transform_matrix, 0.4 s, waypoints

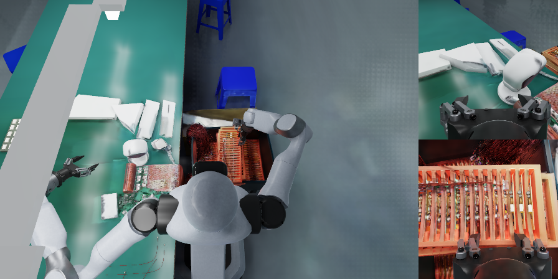R 543 -203 -96, 2 13 -99, 100 -7 1, 61. L 289 565 209, 70 -40 -59, -47 -88 3, 90. Camera -143 10 1265, 46 -1 -89, -1 -100 1
right matrix: 0.070 0.997 0.021 0.543 0.989 -0.072 0.132 -0.203 0.133 0.011 -0.991 -0.096; gripper: 0.061
left matrix: 0.533 -0.473 0.701 0.289 -0.259 -0.880 -0.397 0.565 0.805 0.031 -0.592 0.209; gripper: 0.090

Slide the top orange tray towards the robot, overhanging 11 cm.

right matrix: 0.078 0.997 0.026 0.536 0.988 -0.081 0.134 -0.203 0.135 0.015 -0.991 -0.094; gripper: 0.020
